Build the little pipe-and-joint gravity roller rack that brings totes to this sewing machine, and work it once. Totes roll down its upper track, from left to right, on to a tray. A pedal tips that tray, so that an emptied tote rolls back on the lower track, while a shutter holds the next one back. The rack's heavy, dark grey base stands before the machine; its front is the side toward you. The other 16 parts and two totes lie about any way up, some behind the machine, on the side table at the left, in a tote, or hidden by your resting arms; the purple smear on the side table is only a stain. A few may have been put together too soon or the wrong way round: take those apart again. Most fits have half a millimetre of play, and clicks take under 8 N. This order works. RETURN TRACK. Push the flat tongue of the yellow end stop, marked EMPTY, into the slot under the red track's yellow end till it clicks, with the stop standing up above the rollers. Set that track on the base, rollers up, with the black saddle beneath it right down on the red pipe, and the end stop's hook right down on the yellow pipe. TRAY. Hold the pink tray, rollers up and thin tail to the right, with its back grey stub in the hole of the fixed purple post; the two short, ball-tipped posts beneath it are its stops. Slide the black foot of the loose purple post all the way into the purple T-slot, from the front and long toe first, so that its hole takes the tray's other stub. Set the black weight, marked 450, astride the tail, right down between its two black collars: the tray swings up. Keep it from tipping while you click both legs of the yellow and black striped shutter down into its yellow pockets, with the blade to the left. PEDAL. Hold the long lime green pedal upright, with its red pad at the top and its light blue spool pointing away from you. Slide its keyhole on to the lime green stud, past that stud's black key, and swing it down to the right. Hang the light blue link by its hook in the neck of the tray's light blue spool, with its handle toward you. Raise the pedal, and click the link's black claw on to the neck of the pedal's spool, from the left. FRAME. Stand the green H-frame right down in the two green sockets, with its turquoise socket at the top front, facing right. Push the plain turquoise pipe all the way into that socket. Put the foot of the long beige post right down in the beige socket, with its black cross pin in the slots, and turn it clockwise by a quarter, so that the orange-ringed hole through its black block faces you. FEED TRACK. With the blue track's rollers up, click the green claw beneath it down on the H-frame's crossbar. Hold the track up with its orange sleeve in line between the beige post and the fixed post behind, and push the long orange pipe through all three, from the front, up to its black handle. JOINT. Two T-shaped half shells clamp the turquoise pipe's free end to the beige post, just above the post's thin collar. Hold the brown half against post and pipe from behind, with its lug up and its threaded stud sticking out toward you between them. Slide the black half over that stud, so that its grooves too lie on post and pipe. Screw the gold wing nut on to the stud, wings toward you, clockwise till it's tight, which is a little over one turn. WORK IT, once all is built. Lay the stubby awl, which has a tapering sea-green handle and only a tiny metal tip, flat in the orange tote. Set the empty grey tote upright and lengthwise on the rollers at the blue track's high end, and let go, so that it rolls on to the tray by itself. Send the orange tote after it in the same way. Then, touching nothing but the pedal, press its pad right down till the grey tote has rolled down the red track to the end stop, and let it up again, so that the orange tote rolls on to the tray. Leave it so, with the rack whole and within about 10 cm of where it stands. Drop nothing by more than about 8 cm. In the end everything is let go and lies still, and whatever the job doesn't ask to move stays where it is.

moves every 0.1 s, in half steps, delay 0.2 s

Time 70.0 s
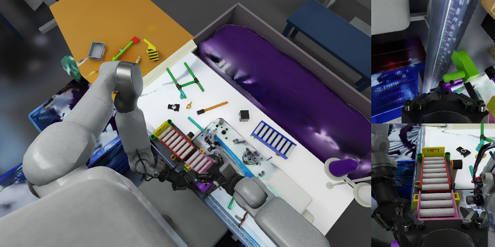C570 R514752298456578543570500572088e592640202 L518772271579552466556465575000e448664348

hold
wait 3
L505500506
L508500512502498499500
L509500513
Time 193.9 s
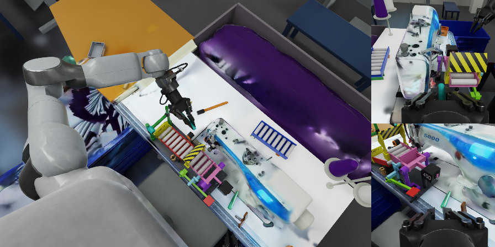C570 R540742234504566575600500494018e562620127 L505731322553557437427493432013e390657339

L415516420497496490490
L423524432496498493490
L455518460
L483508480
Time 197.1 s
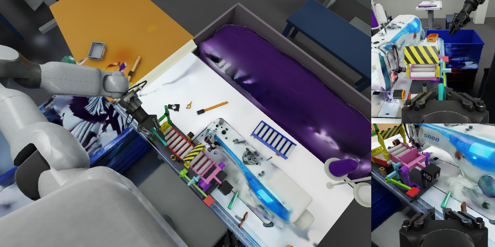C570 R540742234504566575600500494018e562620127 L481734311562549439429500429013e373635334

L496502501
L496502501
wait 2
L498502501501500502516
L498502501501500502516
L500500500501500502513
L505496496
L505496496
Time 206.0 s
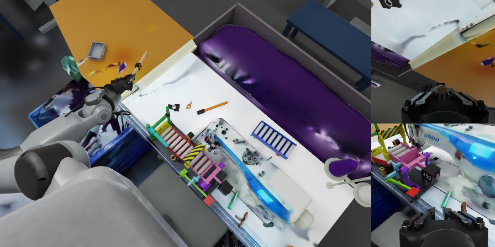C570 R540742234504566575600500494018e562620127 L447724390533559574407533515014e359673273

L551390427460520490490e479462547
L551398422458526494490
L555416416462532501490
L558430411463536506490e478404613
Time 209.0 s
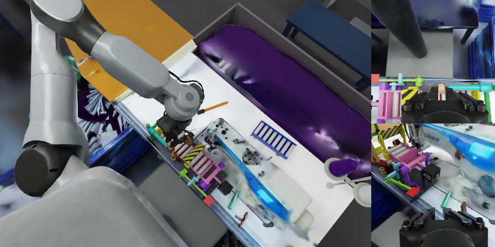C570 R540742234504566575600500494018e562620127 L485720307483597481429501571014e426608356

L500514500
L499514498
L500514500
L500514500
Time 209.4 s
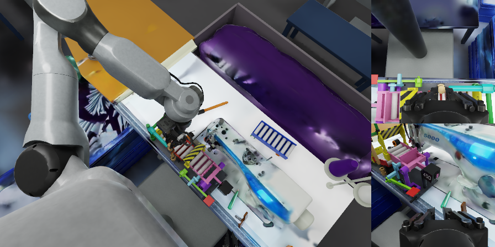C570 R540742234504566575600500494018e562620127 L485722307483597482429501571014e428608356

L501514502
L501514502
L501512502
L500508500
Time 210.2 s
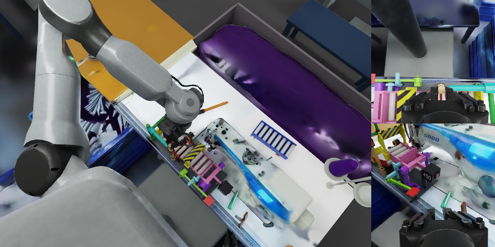C570 R540742234504566575600500494018e562620127 L485726307483597482429501571014e429610356

L502506499
L502512499500498500490
L500510500
L500510500
L500512500
L499514498
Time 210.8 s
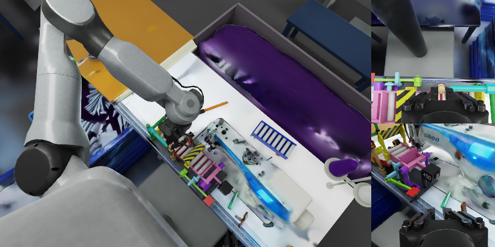C570 R540742234504566575600500494018e562620127 L486728307483597482429501570014e430611357

L499514498
L499508498
L499508498
L500512500
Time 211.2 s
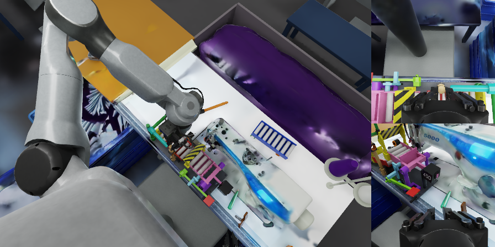C570 R540742234504566575600500494018e562620127 L486730307483597482429501570014e431612357

L499510498
L499510498
L502512499
L500508500
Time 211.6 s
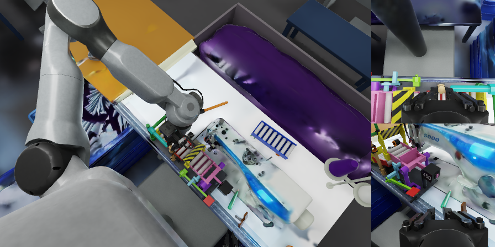C570 R540742234504566575600500494018e562620127 L486732307483597482429501570014e432613357

L499510498
L499512498
L499508498
L499508498
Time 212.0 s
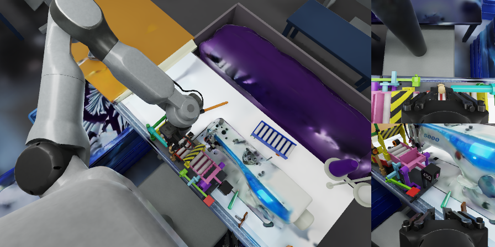C570 R540742234504566575600500494018e562620127 L486735307483597482429501570014e432614357

L499514498
L499510498
hold
L500500500
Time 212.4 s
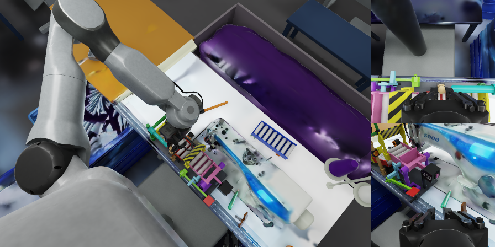C570 R540742234504566575600500494018e562620127 L486736307483597482429501570014e433615357

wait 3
L500500500500500500514
L500500500500500500508
L500500500500500500506
hold
hold
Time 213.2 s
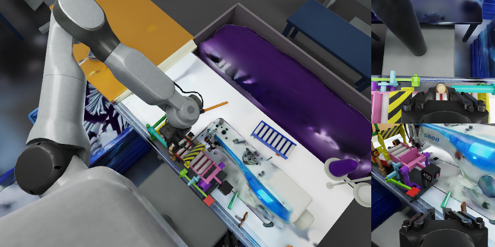C570 R540742234504566575600500494018e562620127 L486736307483597482429501570021e432615357

hold
L501500502511500488500
L503500503521500479500
L495494491523502478500
L496494493522502476500
L494496490511502488500
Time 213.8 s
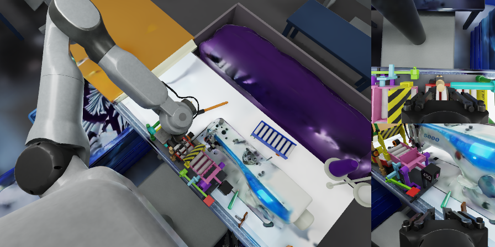C570 R540742234504566575600500494018e562620127 L487736309496600495428500570021e430615357

L491498489
hold
hold
L500498500500500500479
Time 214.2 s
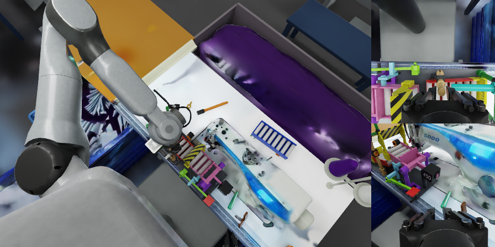C570 R540742234504566575600500494018e562620127 L487736308501600500429501570021e428616357

L500498500500500500479
L500498500500500500487
L500498500500500500487
L500498500500500500487
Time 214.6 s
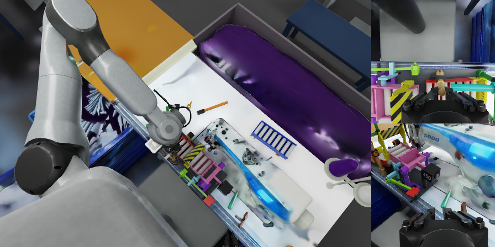C570 R540742234504566575600500494018e562620127 L487736308501600500429500570014e428615357

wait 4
L500500500500516500490
L500500500500532500490
L499502498500536500490
L499502498500536500490
L500502500500536500490
L500502500500536500490
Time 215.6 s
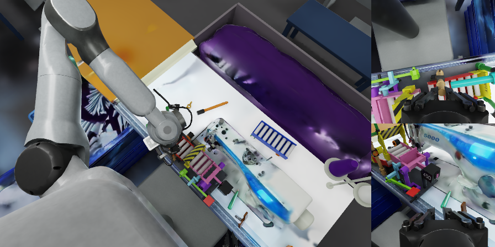C570 R540742234504566575600500494018e562620127 L487735308501600500452501588014e428614357

L500502500500536500490
L499500498500536500490
L499500498500536500490
L499502498500538500490
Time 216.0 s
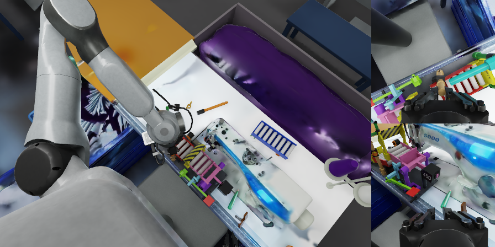C570 R540742234504566575600500494018e562620127 L487735308501600500474501597014e429612357

L499502498500538500490e522466495
L500500500500536500490e532456491
L498500501500536500490
L498500501500536500490
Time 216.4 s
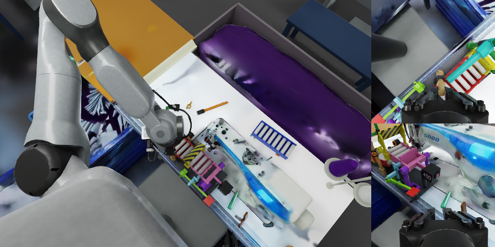C570 R540742234504566575600500494018e562620127 L488736308501600499502501600014e431608356

L500500500500536500490e535458489
L500500500500536500490e547446484
L498500501501536502490
L498500501501536502490
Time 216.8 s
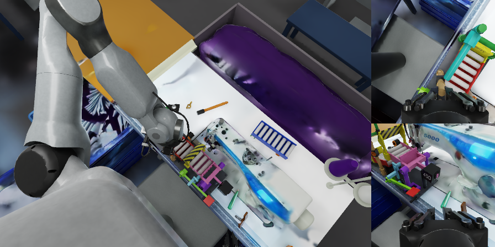C570 R540742234504566575600500494018e562620127 L488736308501600499529501596014e436601354

L498500501500538500490e544454478
L498500501500536500490e558440469
L497500503501536502490
L498500501501538502490
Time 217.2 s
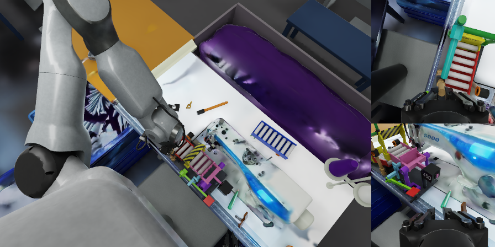C570 R540742234504566575600500494018e562620127 L488736307501600499554500584014e444593350

L498500501500536500490e554454464
L498500501500536500490e560450459
L498500504501522502490
hold
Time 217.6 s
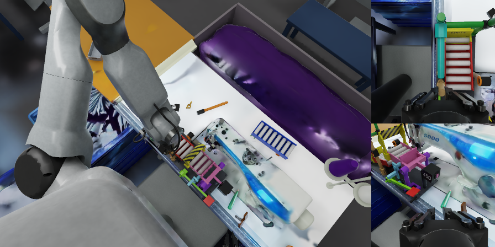C570 R540742234504566575600500494018e562620127 L488736307501600499575500566014e453586345

hold
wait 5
L498500501500500500516
L498500501500500500516
L500500500500500500513
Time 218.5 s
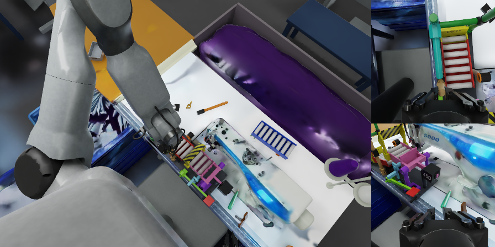C570 R540742234504566575600500494018e562620127 L488736307500600499577500564020e456583343

hold
hold
hold
hold
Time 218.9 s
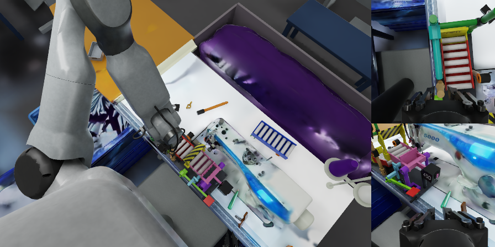C570 R540742234504566575600500494018e559618125 L488736307500600499577500564028e455582343

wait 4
R538464507505492496491 L502484499500500500516
R577428516509484489491 L502470496500500500516
R607406532512486480494 L492448512499492496510
R597402546513486478500 L478436527499484493500e417430471
R581406570512484480500 L488452563498462486500e393452483
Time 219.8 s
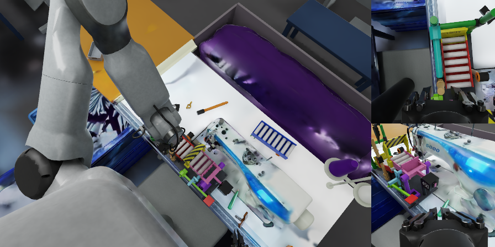C570 R549732238499563578600496504009e554614121 L487730307501600499576500566043e449579341

R575414581508484482500 L502472588497444479500
R569424599505482485500 L545506599497442479500
R574438605502480487500 L582532590497446479500
R576450614498478491500 L595554590499450480500
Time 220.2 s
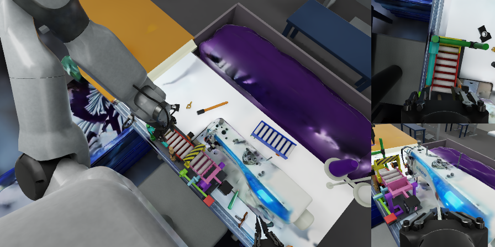C570 R563716252497560580598485515009e552615121 L489724322514599499549494587043e433576342

R583462613492478494500 L587564586497450484500
R583472616489476496500 L578572591500446487500
R588480615487476498500 L572576596502442490500
R586492616483474496500 L558588590499446496500
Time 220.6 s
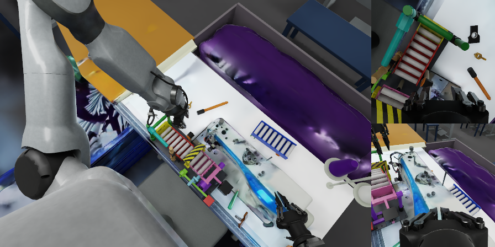C570 R579711271486566574594485532009e567627133 L507736341525597505511491599043e436592350

R585504617479472494500 L551594588496452498500
R563530617476472494500 L540598592490454501500
R548554614474472491500 L532598596483454502500
R515586595475472492500 L519556565490474501500
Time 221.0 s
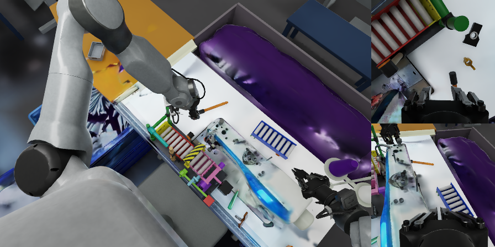C570 R596714291476578558585489551009e585636161 L516756357523597509474497597043e445608355

R496602582478476495500 L509514532502492499500
R482620562479478500500e507524649 L507498502
R480624557483478502500e493530646
R493620559482474494500
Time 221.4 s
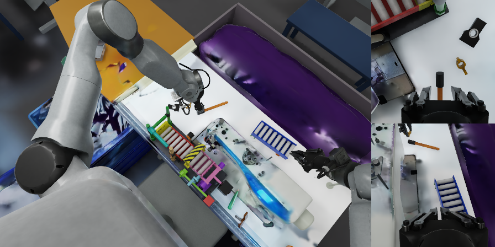C570 R598737308469587538573497568009e590642197 L518763365522597508463501593043e449617356

R502612570480470488500
R496564551489482493500
R489522528496494498500
R501504502
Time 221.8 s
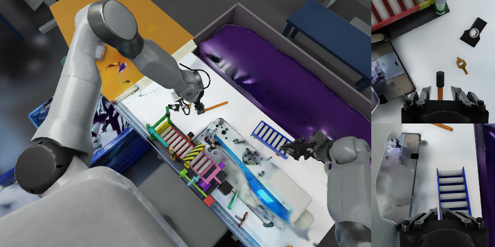C570 R597753317468591525562500578009e587647218 L518763365522597508463501593043e449617356

hold
hold
hold
hold
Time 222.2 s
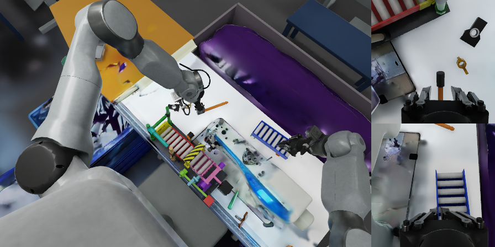C570 R598754318468592524562501578009e585649223 L519763365522597508463501593043e450618356

R496514501 L503516503
R492528507 L505530503
R488538508500502500500 L507538505
R487540509 L509538508
R488536508 L508536509
R488532508 L507532508
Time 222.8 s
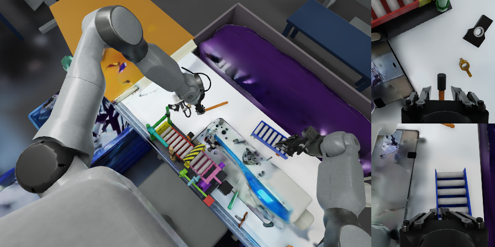C570 R596760319468592524563501578009e584651225 L520770365522597508463501593043e452622356

R490526506 L507526508
R491522505 L505520506
R494514505 L504512507
R495510504 L502508506
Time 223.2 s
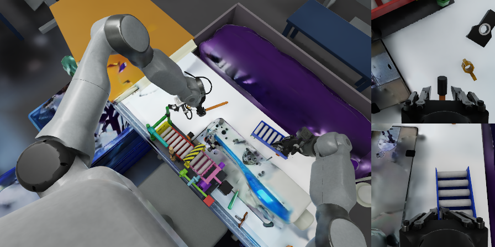C570 R594765320468592524563501578009e582654228 L521776366522597508463501593043e455627355

R498506501 L501502504
L501500504
hold
hold
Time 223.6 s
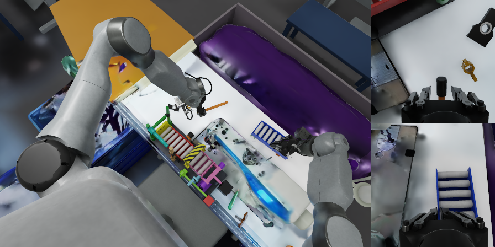C570 R594766320468592524563501578009e581655228 L521776366522597508463501593043e456628355

R500500500502500499490 L501500502502500499460
R500500500502500499490 L501500502502500499460
L497500500500500500469
L497500500500500500481
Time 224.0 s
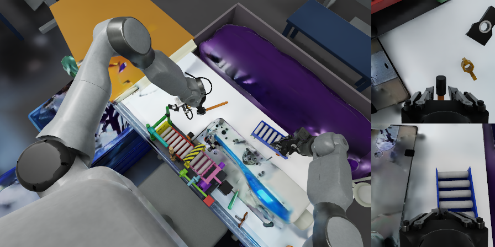C570 R594766321469592525562500578003e581655228 L521776366523597508463501593019e456628355

L499500498500500500481
L499500498500500500481
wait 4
R500488500 L498482501
R500474500 L498462501
R489458491500506500497 L489440512490484498490
R477448483503512500497 L479428518479468497490
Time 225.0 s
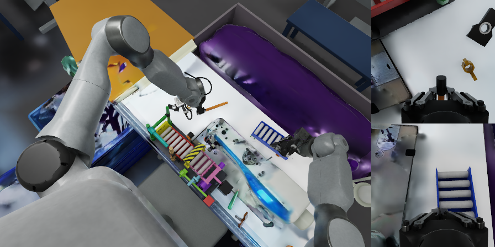C570 R593764319469592524564501577003e584653223 L520771366523597507461502592020e451624356

R457470465504520502497 L468434527472454495490
R446496452503528500497 L464442526469448492490
R458506463501516502497 L449452520470446489490
R479500484 L445456513471444488490
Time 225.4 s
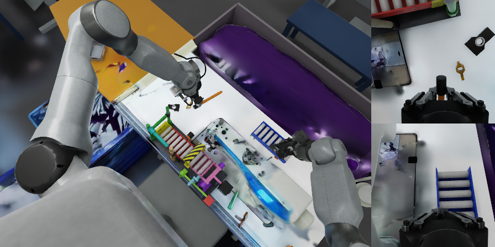C570 R586760313474592529575500566003e588650212 L512759371526596495433522571020e436618357

R501492507 L439462502470444489490
R499492508 L436466496468446488490
R499494508 L433470492468446488490
R499494508 L426474487468446490490
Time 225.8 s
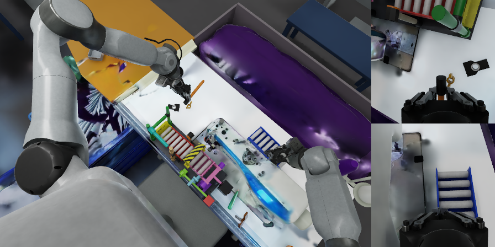C570 R585761311474592529575500566003e589650207 L499752371539591487414541530020e413618355

R500494506 L430472483468446490490
R498496504 L434470485468446490490
L437468485468446490490
L440468485467446489490
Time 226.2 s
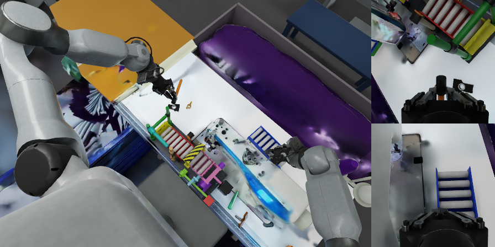C570 R585760312474592530575500566003e589650207 L485747368549586484413548489020e392621347

L443468486465446490490
L444468487467446492490
L447468485468446490490
L447468485467446489490
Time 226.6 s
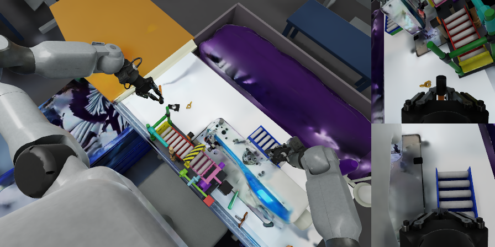C570 R585760312474592530575500566003e589650207 L470741363561578486432542439020e367633326

L441474480465446490490
L434482475465446493490
L423492463465448493490
L420498458465448493490
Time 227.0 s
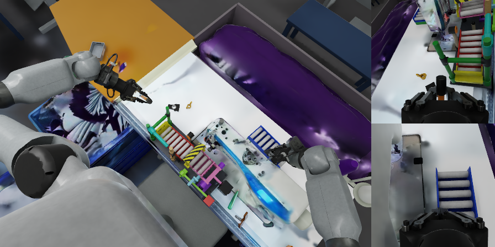C570 R584760312474592530575500566003e589650207 L459737358569571492461527412020e355643304

L412508452462446496490
L408510447463448497490
L444506469480470498490
Re501490504 L484502490496492501490
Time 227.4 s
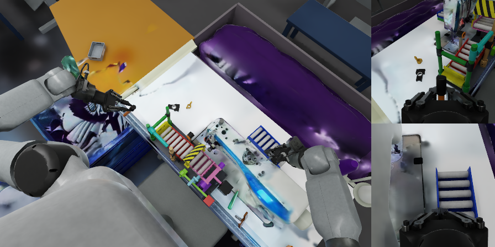C570 R584760312474592530575500566003e589650207 L441738348574567501499502400020e348646283

Re501490504 L504494505
L500498503
hold
hold
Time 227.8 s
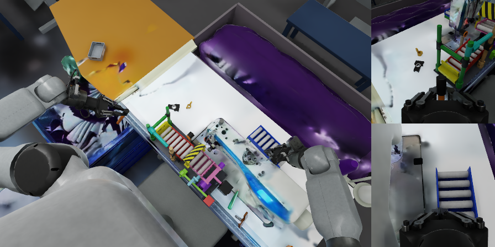C570 R585760312474592530575500566003e589649208 L439738346574568502503500400020e347646276

hold
R502506499
R502510499
R502514499
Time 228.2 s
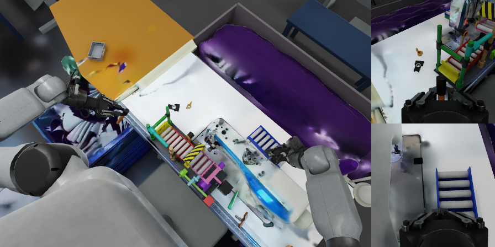C570 R584760312474592530575500566003e589649208 L439738346573568502503500400020e347645276

R499512498
R500512500
R500512500
R502514499
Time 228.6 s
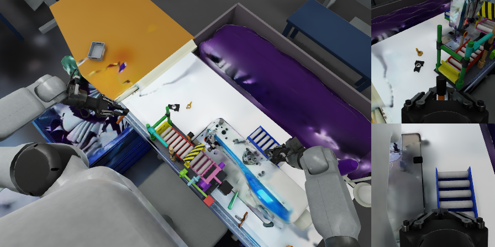C570 R584762312474592530575500566003e589650208 L439738347574568502503500400020e347645276

R500510497
R500512497
R502514499
R502516499
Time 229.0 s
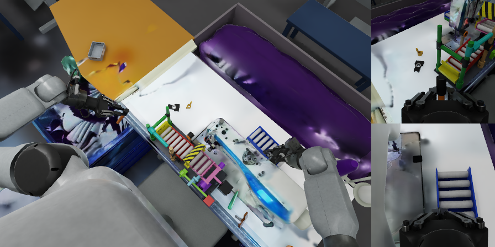C570 R584763312474592530575500566003e588651209 L439738347573568502503500400020e347645276

R502512499
R500506497
hold
hold
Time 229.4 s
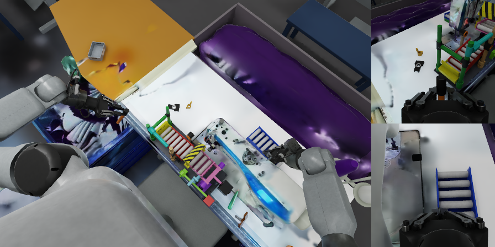C570 R584765312474592530575500566003e588652210 L439738347573568502503500400020e347645276

hold
hold
R502502499500500500514
R500502500500500500507
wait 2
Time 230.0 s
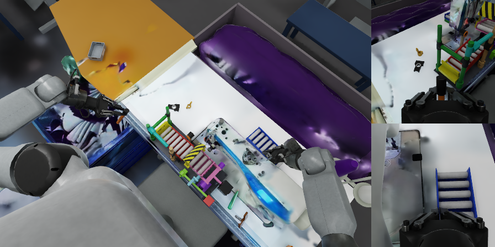C570 R584765312474592530575500566011e588652210 L439738347573568502503500400020e347645276

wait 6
R502492499
R503484497
R509464492
R512450487
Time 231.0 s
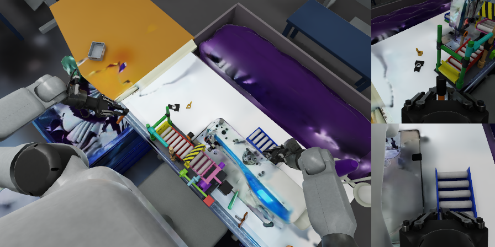C570 R585765312474592530575500566010e588651209 L439738347573568502503500400020e347645276

R534450513507500505500
R552458537509498511500
R573474564511502509500
R577484587513504510500
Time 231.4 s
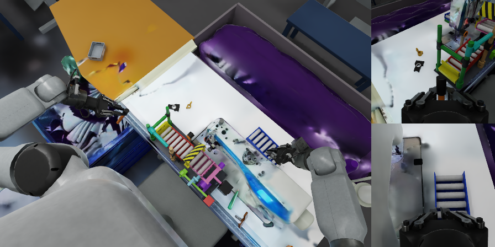C570 R592755315469589533574501567010e588649212 L439738347573568502503500400020e347645276

R544494557508502506500
R513502521
R495502504
hold
